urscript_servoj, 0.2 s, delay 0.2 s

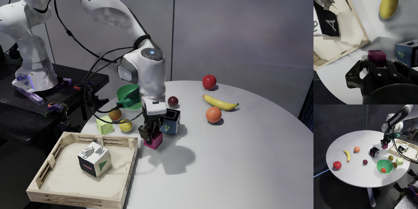R joints -3 45 -10 -97 11 141 -5, 656 -137 67, -1 0 -100, 20 98 0, 48. Camera 954 -795 721, -32 76 -57, 92 39 0
servoj([-0.0473, 0.7811, -0.1720, -1.6941, 0.1916, 2.4571, -0.0937])
rq_move(117)

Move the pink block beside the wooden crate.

servoj([-0.0593, 0.8788, -0.1565, -1.6267, 0.2078, 2.5010, -0.1022])
rq_move(233)
